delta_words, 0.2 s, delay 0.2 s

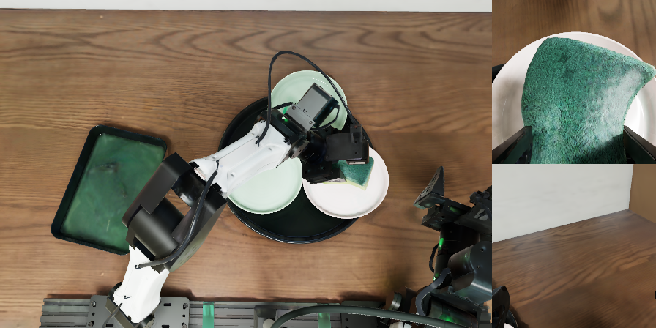R 373 676 195, 36 16 92, 93 5 -37, 96. L 190 804 269, 68 72 -12, -11 -6 -99, 54. Camera 899, -1 95 32, 100 1 0

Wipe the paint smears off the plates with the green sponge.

R tipaway 0 L right 8 down 20 away 7 tipaway 1 cw 4 tipright 1 close 17
